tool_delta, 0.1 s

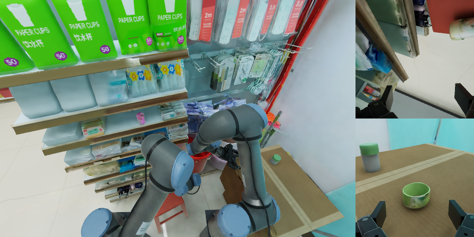R 435 963 468, 88 26 -39, -41 0 -91, 80. L -157 1082 387, -82 55 15, 12 42 -90, 81. Camera 1786, -2 72 69, 100 3 0

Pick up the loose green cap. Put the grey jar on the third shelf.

R500500500500500500499 L560523488518482514500
